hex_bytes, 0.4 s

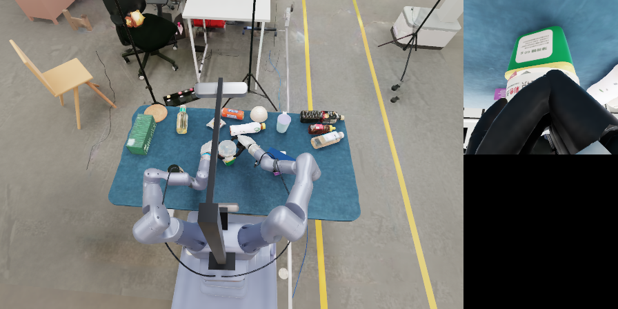R 4 1160 693, -81 56 -18, -22 0 98, 80, tips -23 82 131, -36 149 142, -32 79 89, -45 82 71, -59 81 57. L -60 1160 678, 70 70 16, -22 0 98, 80, tips -2 81 134, 13 149 145, 18 81 91, 33 83 75, 50 82 65. Camera 1274, 0 87 50, 100 0 0

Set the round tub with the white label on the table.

8E97D578B8058068045C280380D7F78008008008008008008008008008008008007657E572B800800800614800800800800800800800800800800800800800800800
